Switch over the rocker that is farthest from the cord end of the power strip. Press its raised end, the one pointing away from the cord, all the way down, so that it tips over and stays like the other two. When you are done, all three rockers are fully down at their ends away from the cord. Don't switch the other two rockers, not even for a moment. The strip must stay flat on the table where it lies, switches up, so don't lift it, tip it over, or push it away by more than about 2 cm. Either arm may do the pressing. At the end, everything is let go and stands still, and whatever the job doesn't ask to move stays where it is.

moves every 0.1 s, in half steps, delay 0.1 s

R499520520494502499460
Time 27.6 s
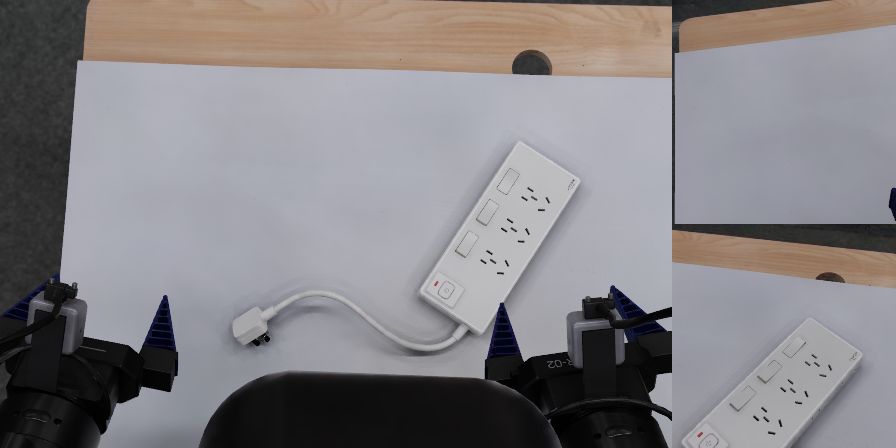C579 R553753282488556582599498516104e569692163 L447755283515557581598500481103e428693165

R499542540488504500460
R497546557488504500460
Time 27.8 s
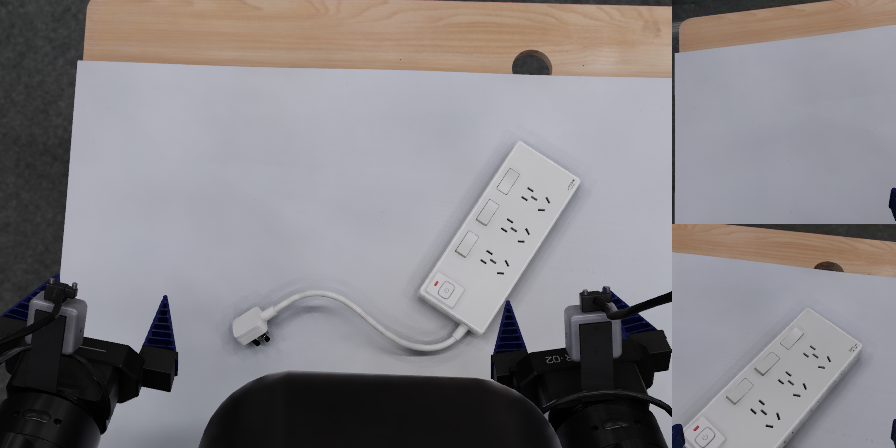C579 R553756283489560579599498515081e568695165 L447755283515557581598500481103e428693165

R499548557488504500460
R499548559488504500460e514560581
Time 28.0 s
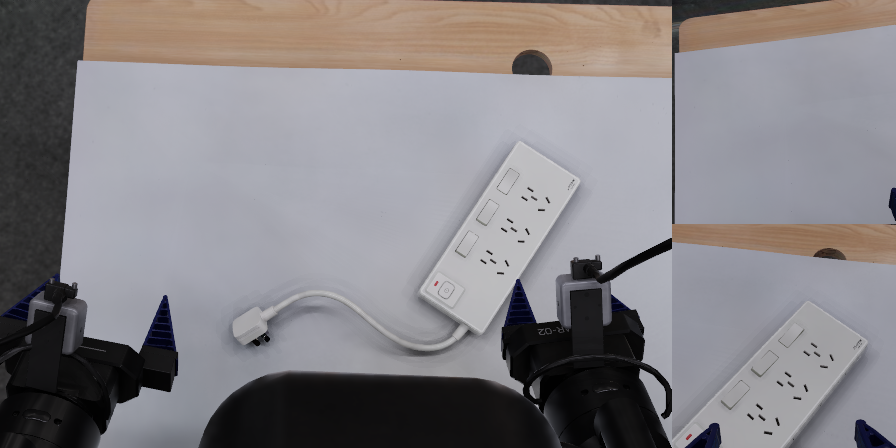C579 R552762288490564576599499513052e568702172 L447755283515557581598500481103e428693165

R499530542492502499460e524536560
R495530541492500499471
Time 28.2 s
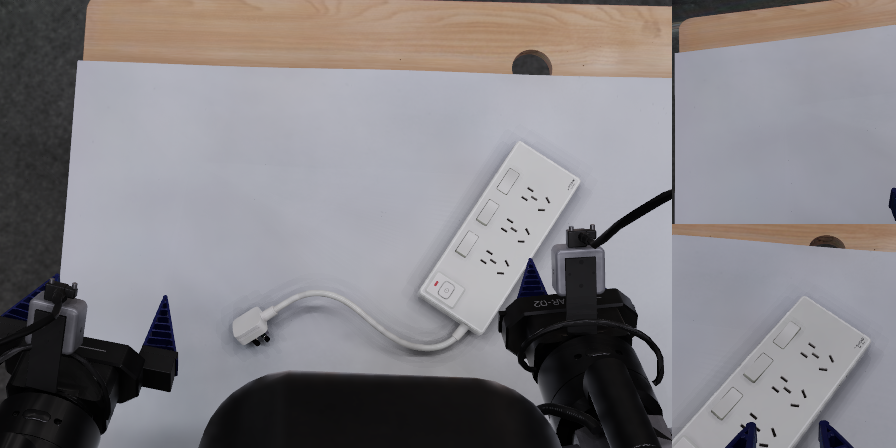C579 R553766293492567574599500511021e569708179 L447755283515557581598500481103e428693165

R496546545488502500487
R497550555486504500500
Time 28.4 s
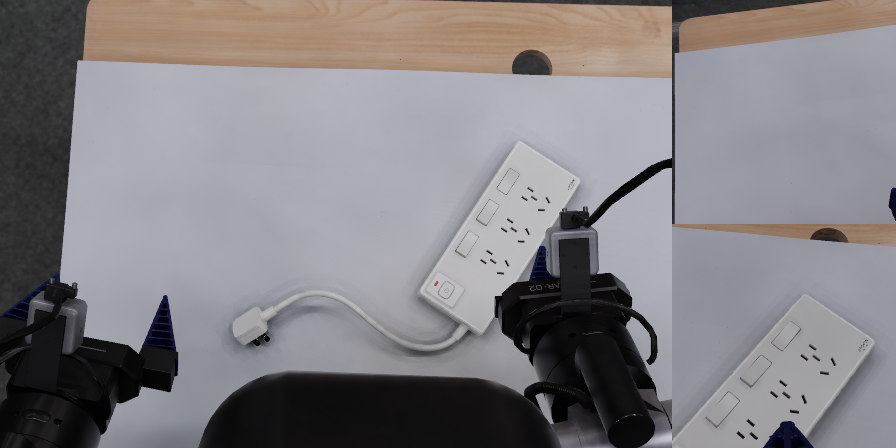C579 R552770297492570571599500511000e569711185 L447755283515557581598500481103e428693165

R499532538490504499500e520522564
R499532540492504499500e524516565
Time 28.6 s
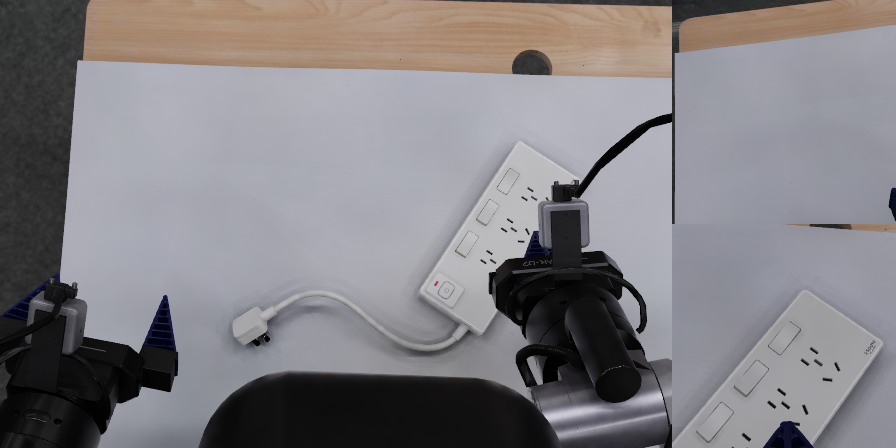C579 R552775301493573568600500509000e569714192 L447755283515557581598500481103e428693165

R498548545488500498500
R496550551486502498500
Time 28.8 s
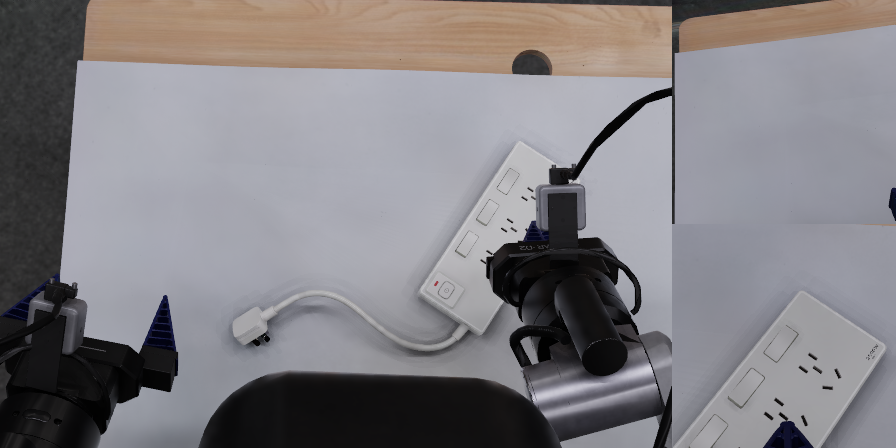C579 R552779305495576565600500508000e572716199 L447755283515557581598500481103e428693165

R497534537490502499500
R498528532494502501500e513504553
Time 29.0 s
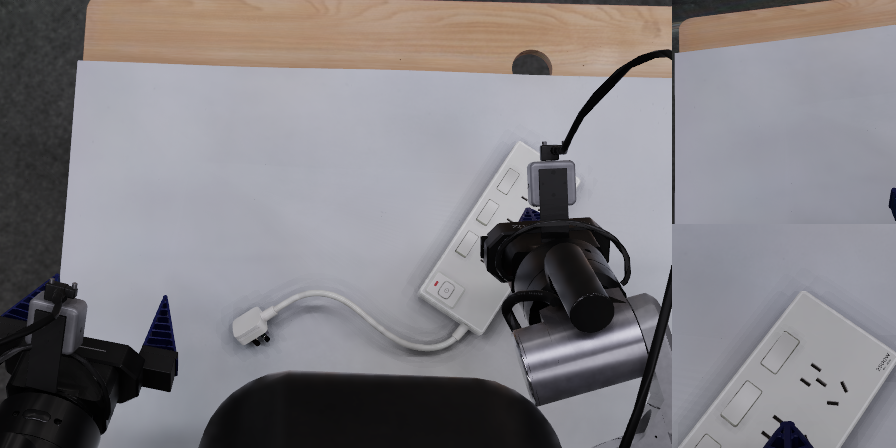C579 R552784309495579561600500508000e571718206 L447755283515557581598500481103e428693165

R500530528492504499500e517500552
R500526528494502497500
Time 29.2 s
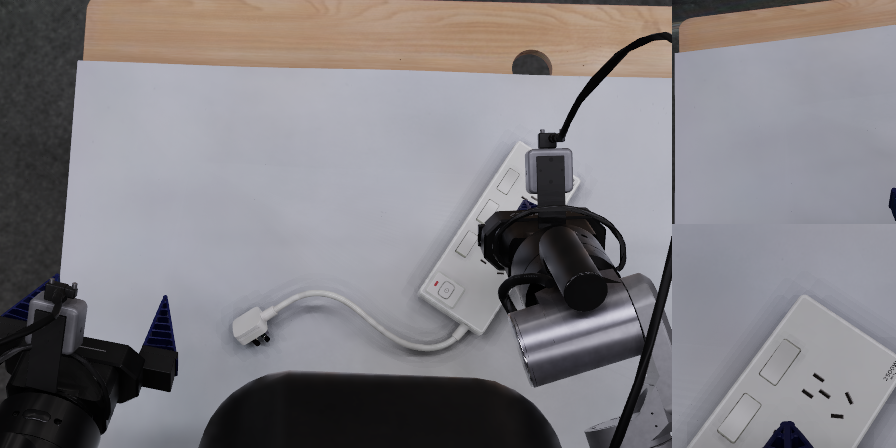C579 R552787312496581559600500506000e572718211 L447755283515557581598500481103e428693165

R497520525494500499500
R498518518
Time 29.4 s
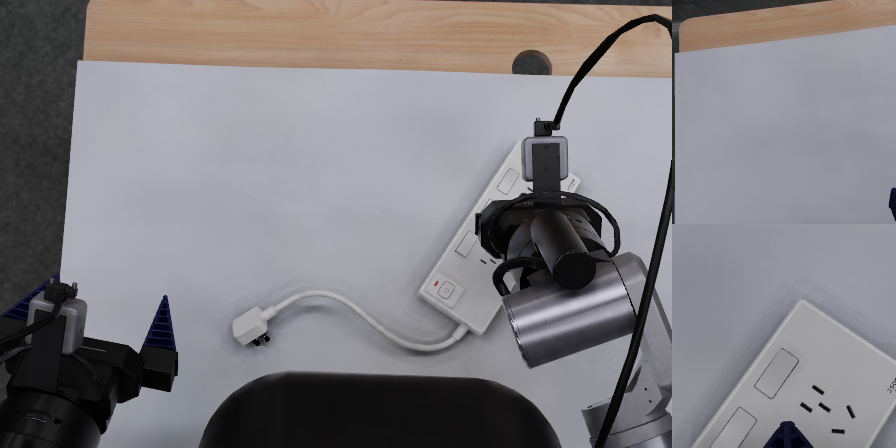C579 R552790314497582557600500506000e572719215 L447755283515557581598500481103e428693165

R498512516498500500500
R500510512498502500500e513496527
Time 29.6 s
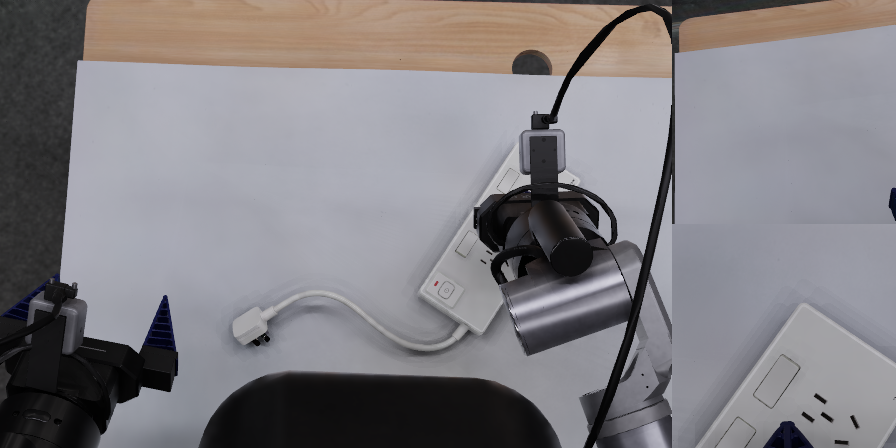C579 R552792315497583556600500506000e572719218 L447755283515557581598500481103e428693165

R498508512e517494526
R500508512498498498500
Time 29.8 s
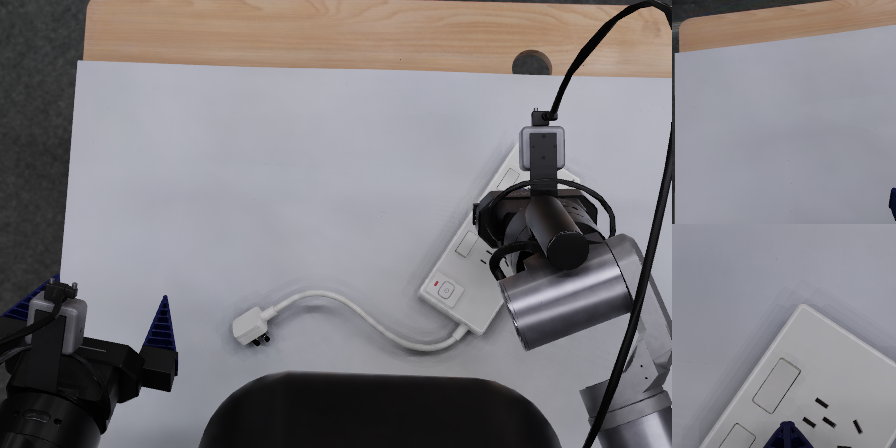C579 R552793316497583555600500504000e573718220 L447755283515557581598500481103e428693165

R497508510
R500506512498500500500
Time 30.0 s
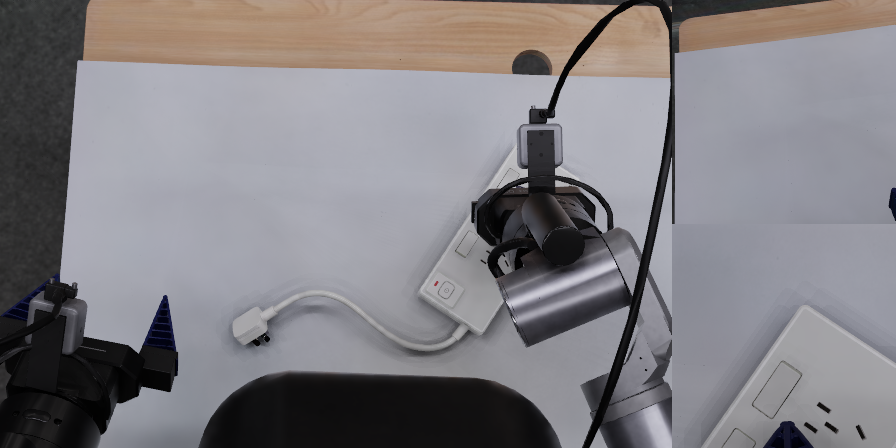C579 R552794317497584554600500505000e574718221 L447755283515557581598500481103e428693165

R499506508
R497500508
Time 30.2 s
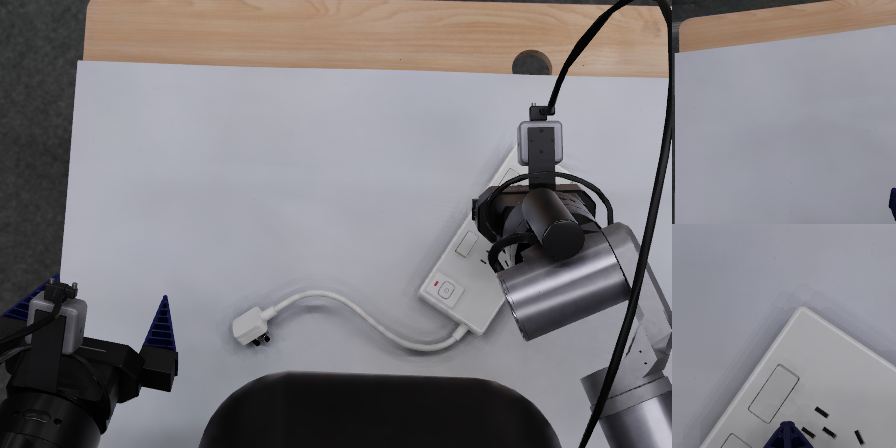C579 R552795317497585553600500505000e574718222 L447755283515557581598500481103e428693165

R499498506
R499496506
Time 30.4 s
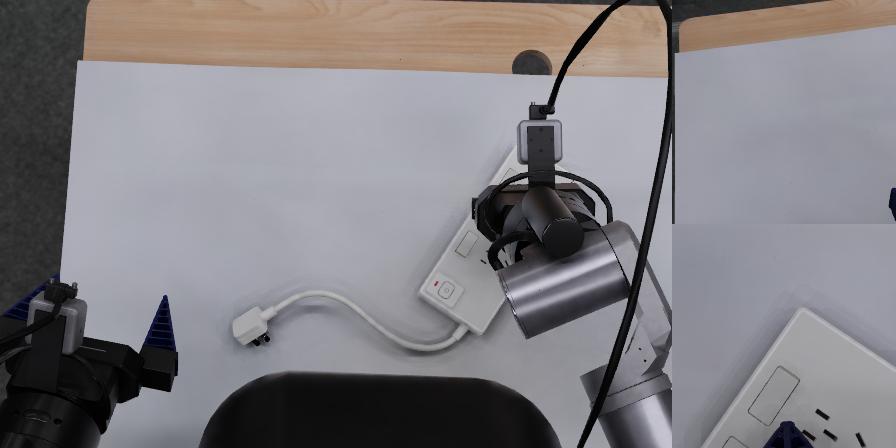C579 R552795317497585553600500505000e574718223 L447755283515557581598500481103e428693165

R499496504
R499496506
R499498504
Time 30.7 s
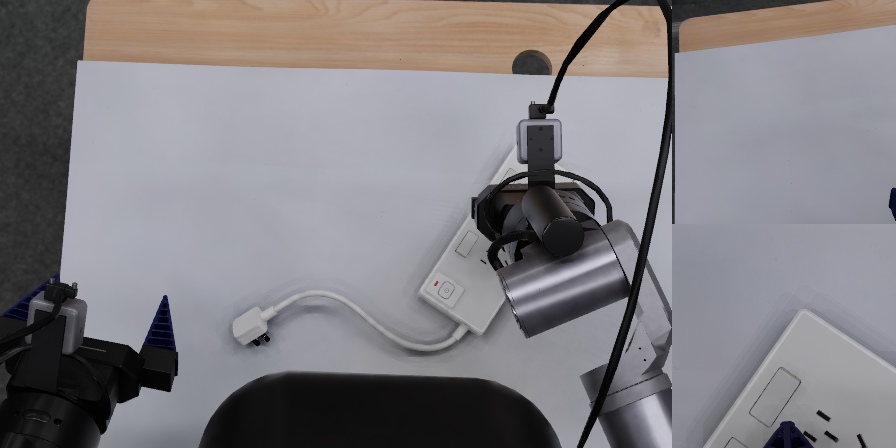C579 R552795318497585553600500505000e574718223 L447755283515557581598500481103e428693165

hold
hold
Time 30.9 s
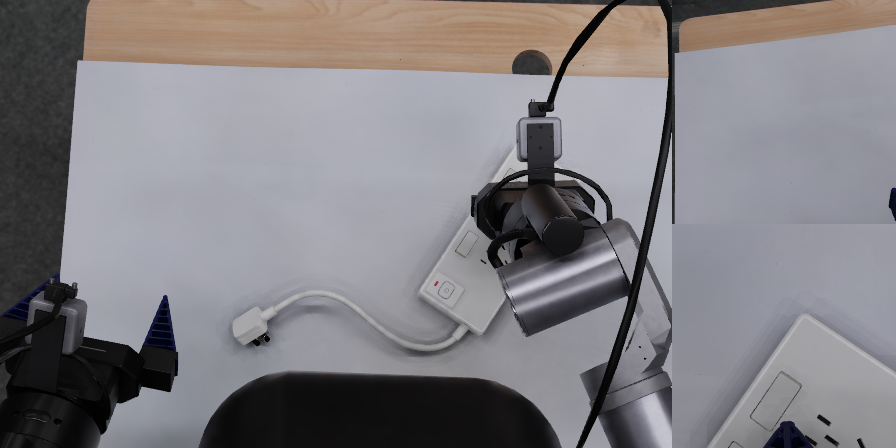C579 R552795318497584554600500505000e574718223 L447755283515557581598500481103e428693165

hold
R500502504
R499504508
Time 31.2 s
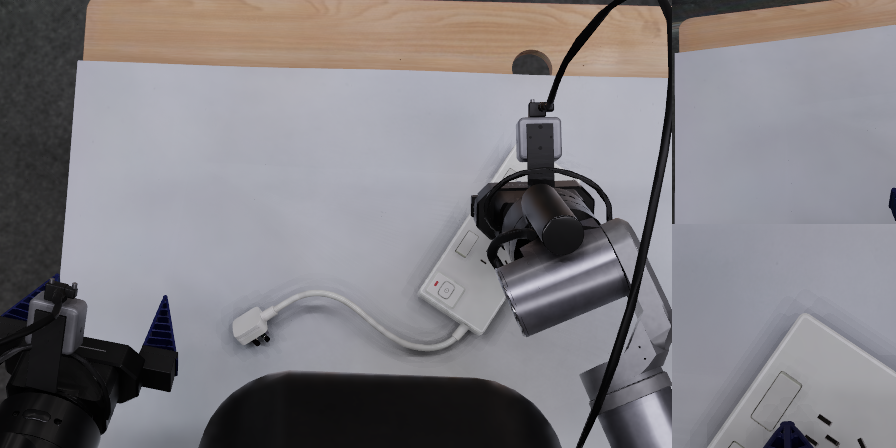C579 R552795318497584553600500505000e574718223 L447755283515557581598500481103e428693165

R499506510
R499506508
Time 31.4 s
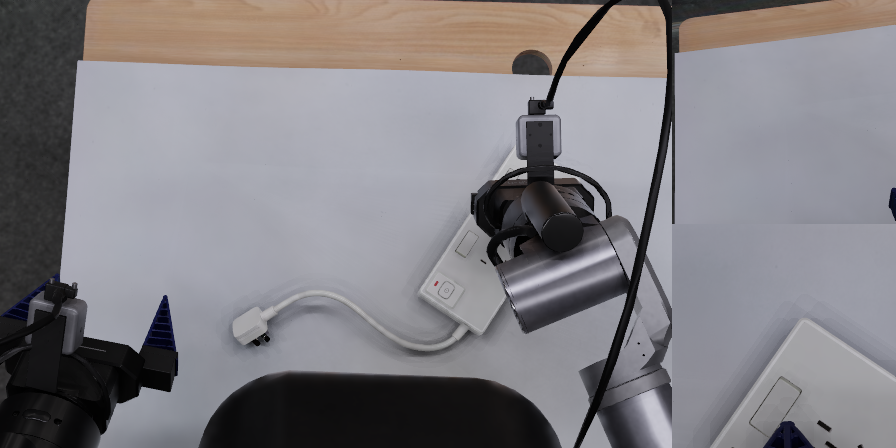C579 R551795319497584554600500505000e573718224 L447755283515557581598500481103e428693165

R499506506
R499508508e508494517
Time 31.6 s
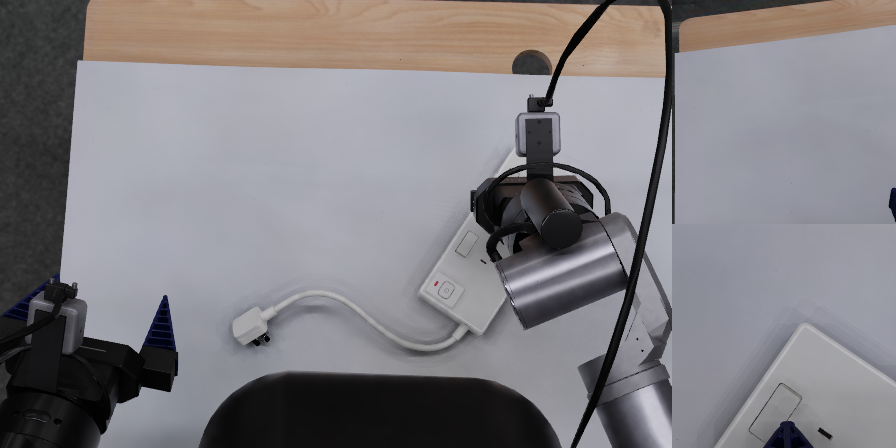C579 R551796320497584554600500505000e573718225 L447755283515557581598500481103e428693165

R499508508e510494519
R501508506
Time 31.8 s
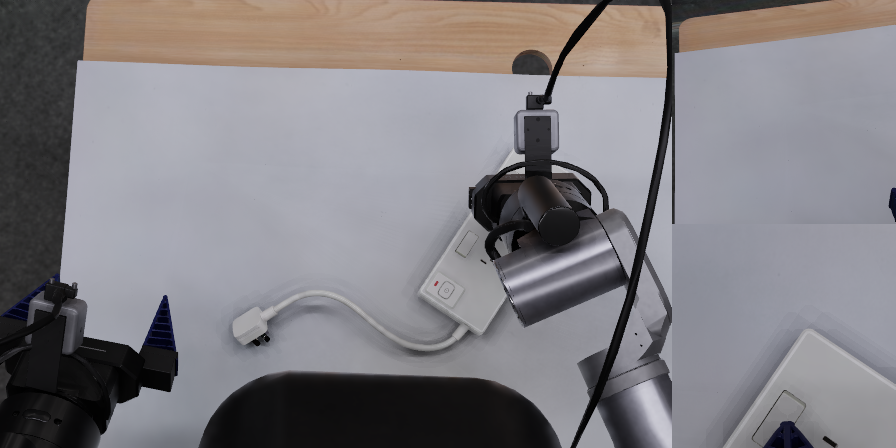C579 R551797321497584554600501504000e574718226 L447755283515557581598500481103e428693165

R498510502498500498500
R500510502
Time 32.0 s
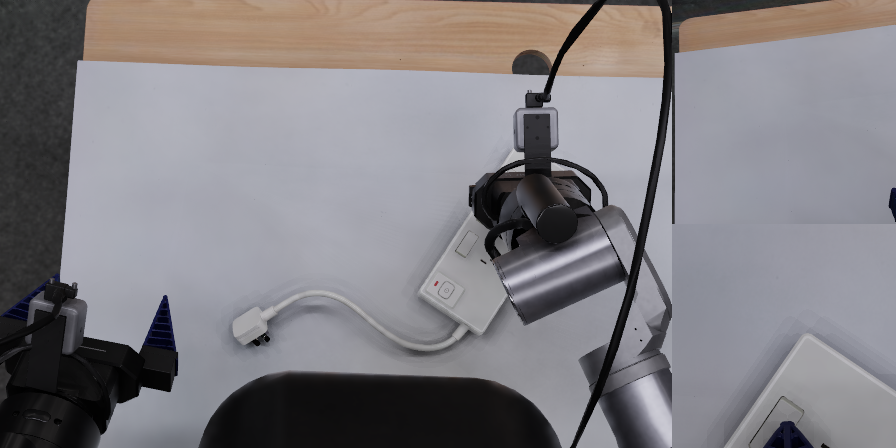C579 R551797321497584553600500505000e574717228 L447755283515557581598500481103e428693165

R498510502
R500510502
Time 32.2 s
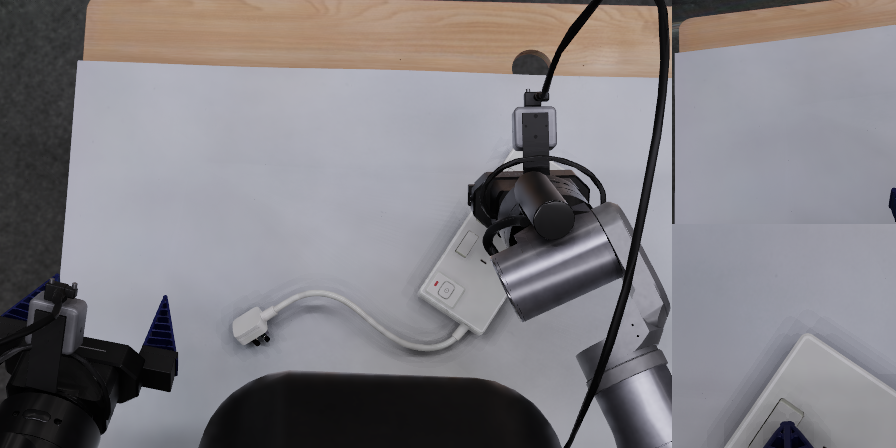C579 R551798322498585553600500505000e574717228 L447755283515557581598500481103e428693165

R498510500
R498512500
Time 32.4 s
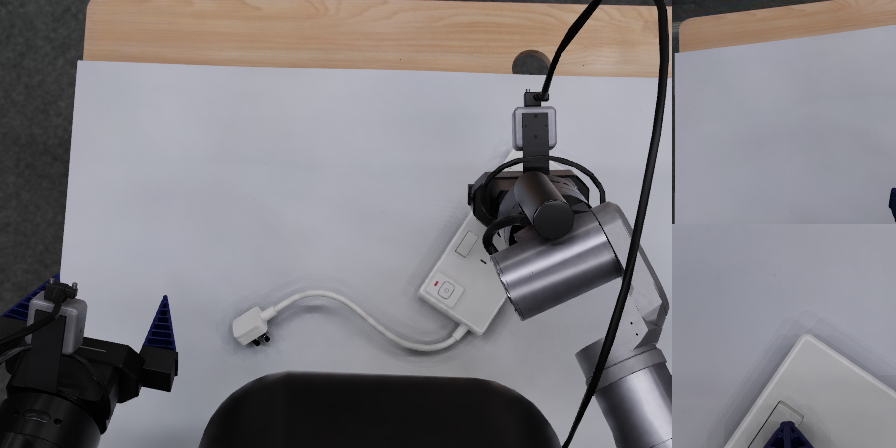C579 R551799322498585553600500504000e573717229 L447755283515557581598500481103e428693165

R498512498e509496507
R500510498e511496507
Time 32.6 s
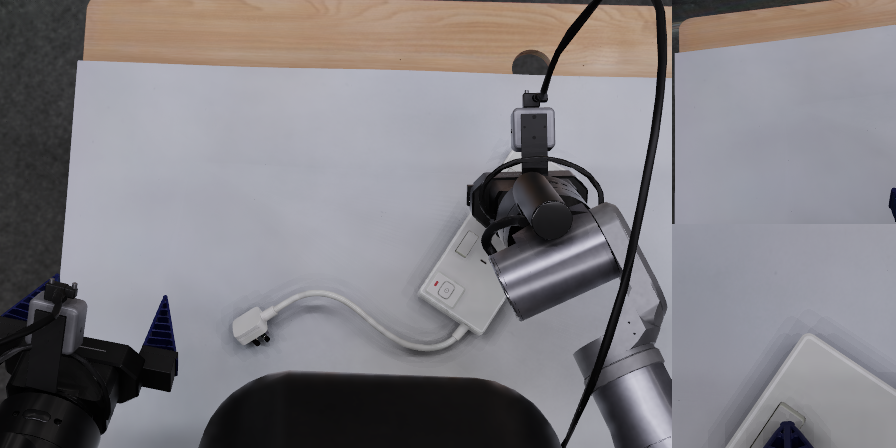C579 R551801322498585553600500504000e573717229 L447755283515557581598500481103e428693165

R502508498
R501510494
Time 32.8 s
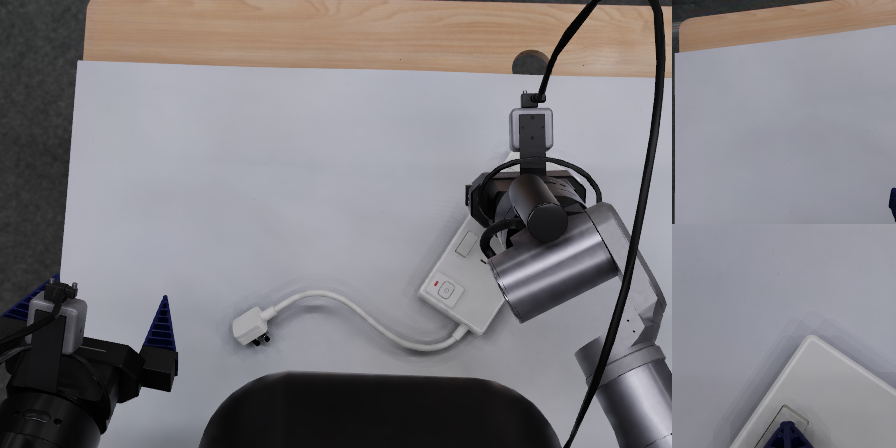C579 R551801322498585553600500505000e574717230 L447755283515557581598500481103e428693165

R501510494
R501512492
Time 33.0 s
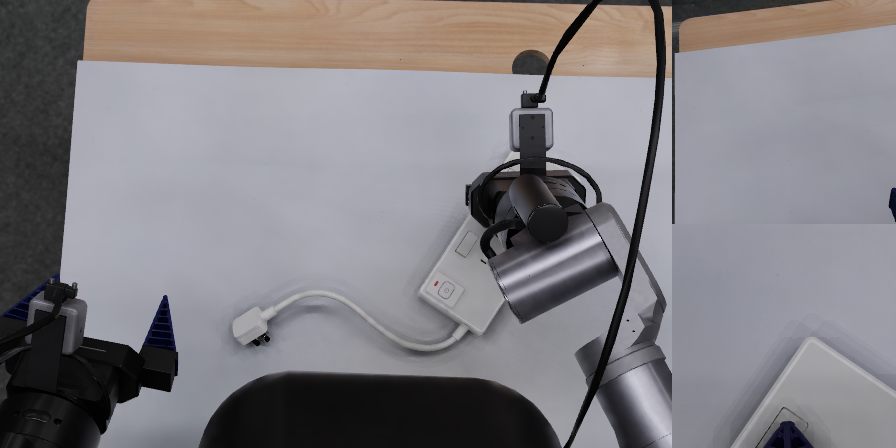C579 R551801323498584554600500505000e574717230 L447755283515557581598500481103e428693165

R500500500500500500500
R500500500
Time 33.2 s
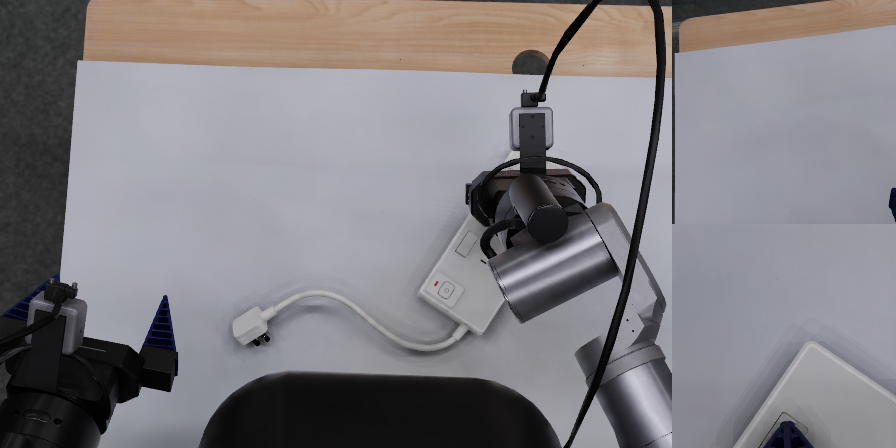C579 R551801323498584554600500505000e574717230 L447755283515557581598500481103e428693165

hold
hold
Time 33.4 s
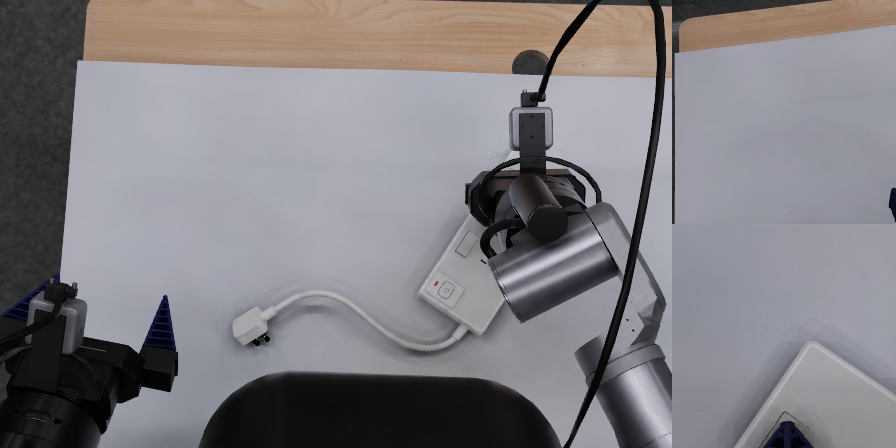C579 R551801323497584554600500505000e574717230 L447755283515557581598500481103e428693165

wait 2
R501482494504500500500
R500462488508500501500
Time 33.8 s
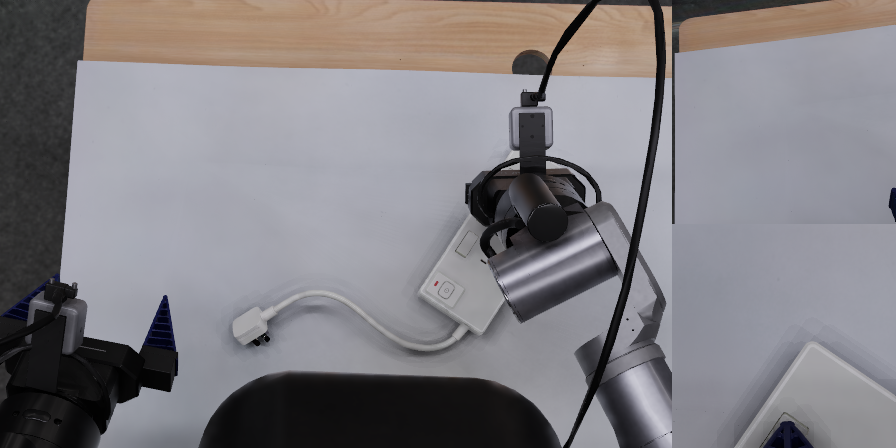C579 R551800323497584555600500505000e574717230 L447755283515557581598500481103e428693165

R503440461514500500540
R508424438520502499540
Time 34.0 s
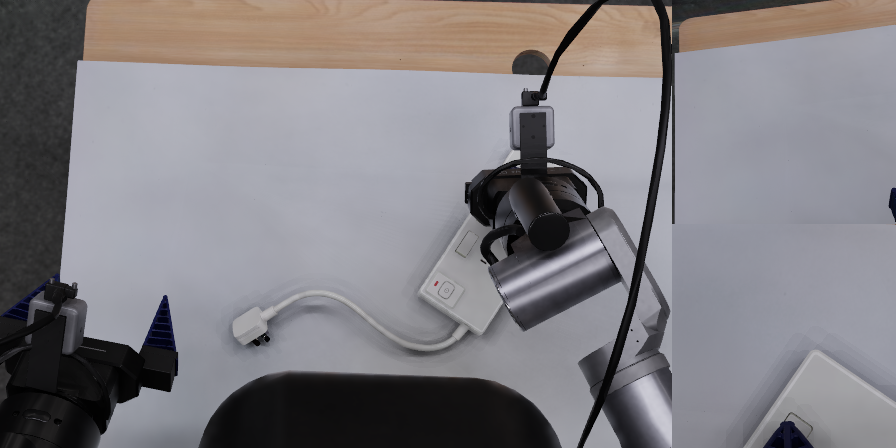C579 R550795322497581558600500505004e576717225 L447755283515557581598500481103e428693165

R504422423522500501540
R504426417523500503540
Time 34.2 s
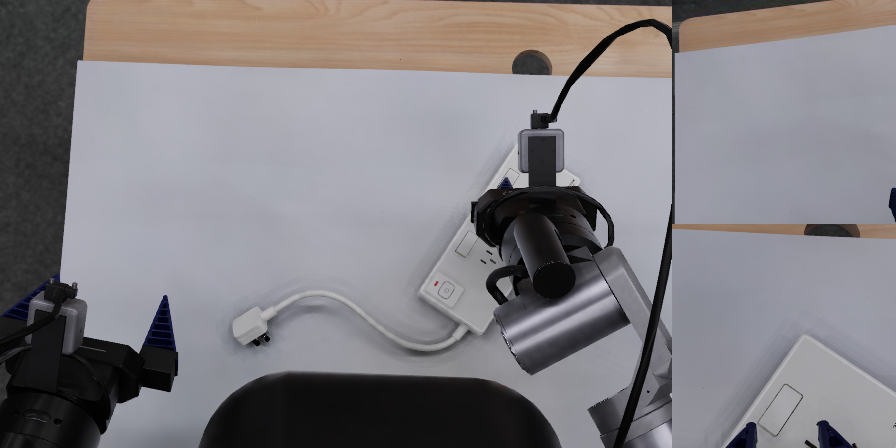C579 R551787316497576565600499505035e579716215 L447755283515557581598500481103e428693165

R505430413521500503540
R507432410520502501540
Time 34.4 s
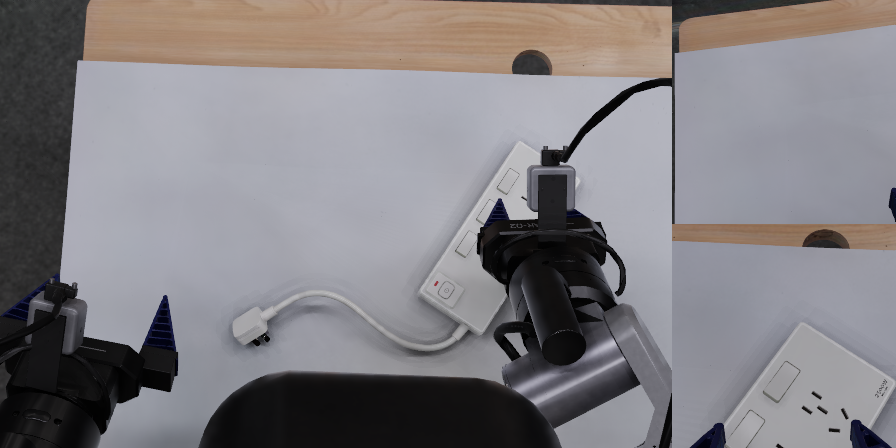C579 R551779309496570571600500505064e580714203 L447755283515557581598500481103e428693165

R507446425516502500531
R504462437512502502517
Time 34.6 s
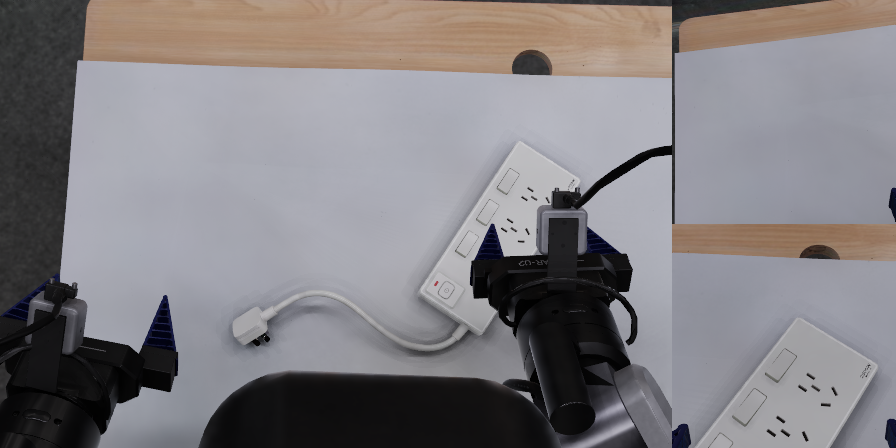C579 R552772301497565576600499505092e581710191 L447755283515557581598500481103e428693165

R501480464506500501506
R504498481
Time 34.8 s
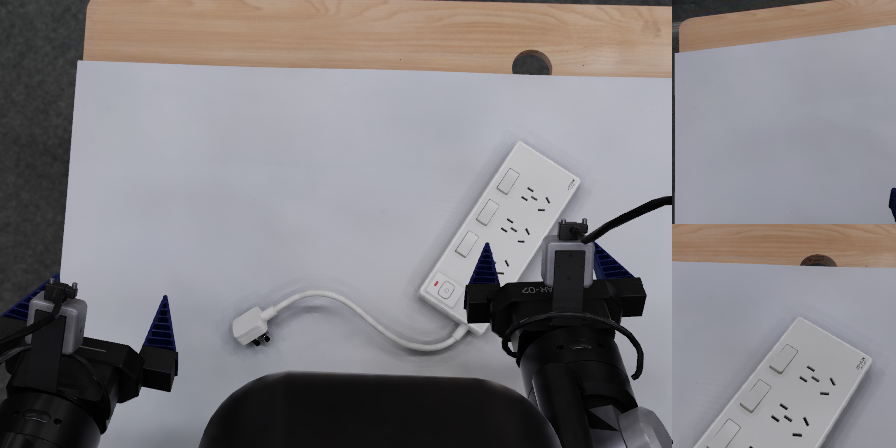C579 R552768296496562579600500505102e580707184 L447755283515557581598500481103e428693165

R503502494
R503504494
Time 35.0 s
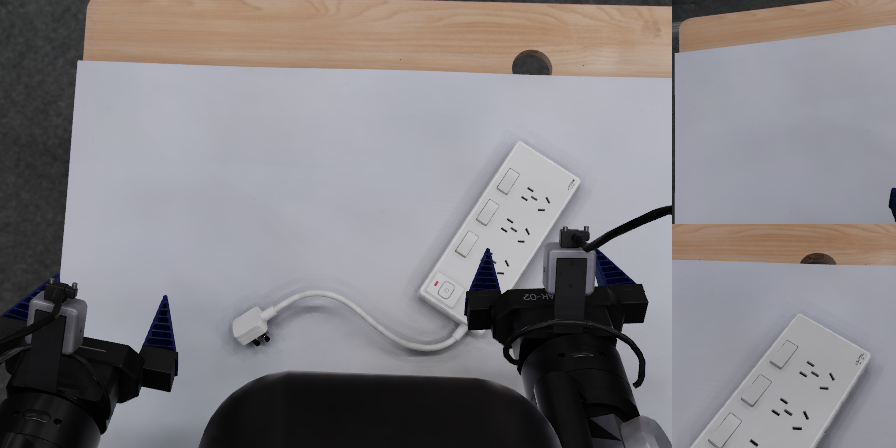C579 R552768296496561579600500505102e580706183 L447755283515557581598500481103e428693165

R503502494
R503504494
R503502496
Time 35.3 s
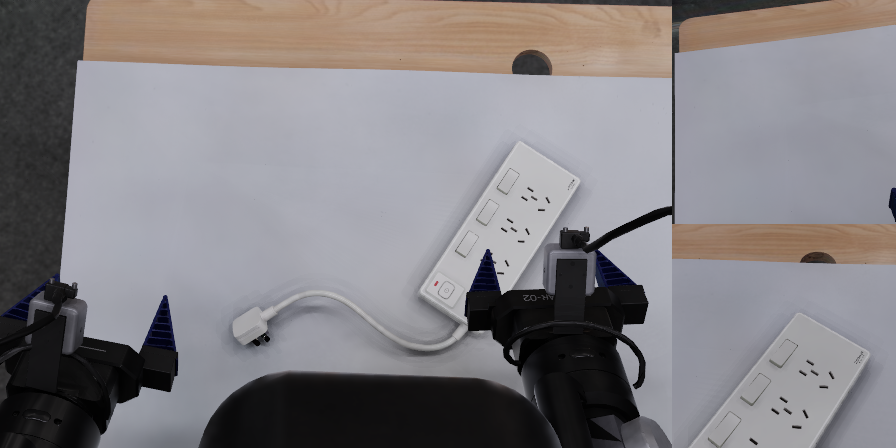C579 R552768295496562579600500505102e580706183 L447755283515557581598500481103e428693165

hold
hold
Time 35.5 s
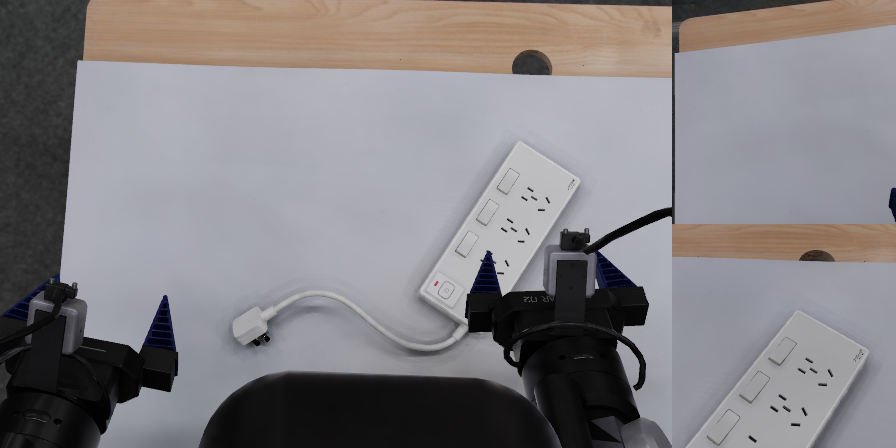C579 R552768295496562579600500505102e580706183 L447755283515557581598500481103e428693165

hold
hold
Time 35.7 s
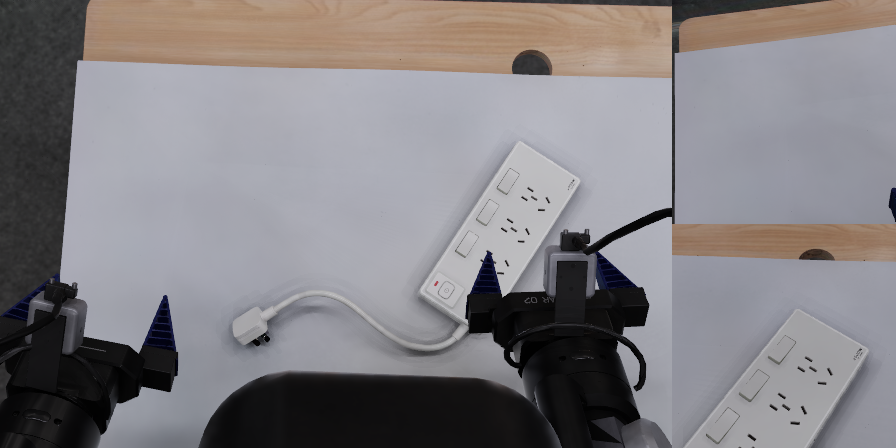C579 R552768295496562579600500505102e580706182 L447755283515557581598500481103e428693165

hold
hold
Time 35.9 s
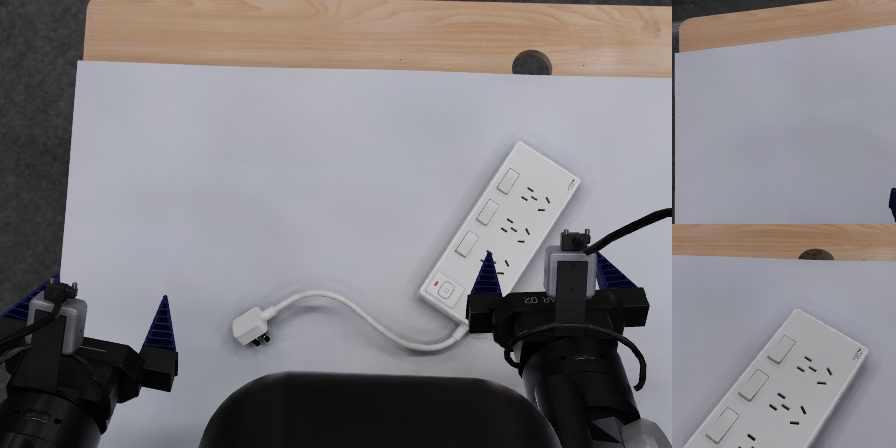C579 R552768295496562579600500505102e580706182 L447755283515557581598500481103e428693165

hold
hold
